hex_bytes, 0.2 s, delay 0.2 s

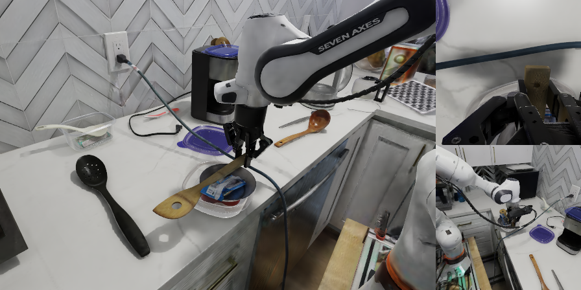R 91 403 576, -1 100 1, 76 1 -65, 26. Camera 476, 3 53 85, 100 -6 0

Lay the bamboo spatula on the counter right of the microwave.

78A74F6B38007FD904FEE
